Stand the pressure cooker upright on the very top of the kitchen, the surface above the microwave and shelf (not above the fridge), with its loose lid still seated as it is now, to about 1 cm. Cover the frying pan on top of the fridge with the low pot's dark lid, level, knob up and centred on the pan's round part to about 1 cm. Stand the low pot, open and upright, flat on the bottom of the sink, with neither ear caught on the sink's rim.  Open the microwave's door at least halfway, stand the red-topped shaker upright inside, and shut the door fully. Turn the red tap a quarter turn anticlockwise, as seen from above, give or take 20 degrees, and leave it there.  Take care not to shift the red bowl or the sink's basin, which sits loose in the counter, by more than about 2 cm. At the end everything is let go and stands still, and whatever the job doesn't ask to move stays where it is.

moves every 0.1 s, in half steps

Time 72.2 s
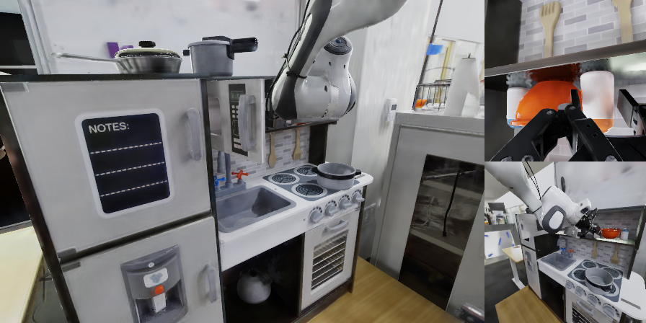C518 R542528462491553584401501489044e563447317

hold
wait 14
R501500497500500500460
R501500497500500500460
R501500497500500500460
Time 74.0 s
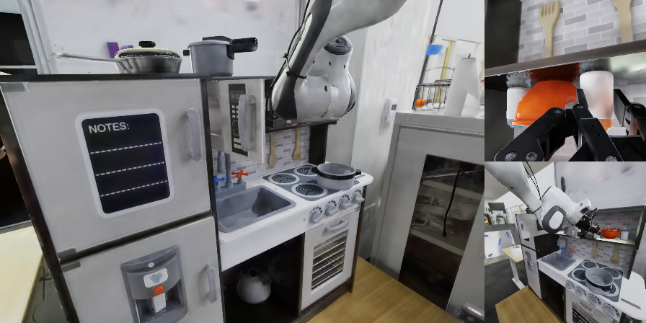C518 R542528462491553584401501489032e563447317

R501500497500500500468
R501500497500500500468
R501500497500500500468
hold
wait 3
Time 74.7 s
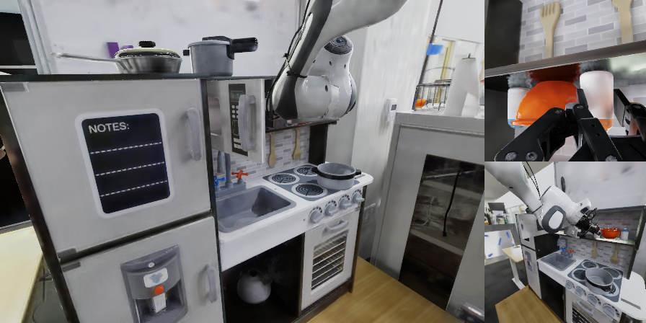C518 R543528462491553584401501490032e564446317

R506486481500494500490
R513472464500488500490
R519466437501484502490
R525460418501480502490
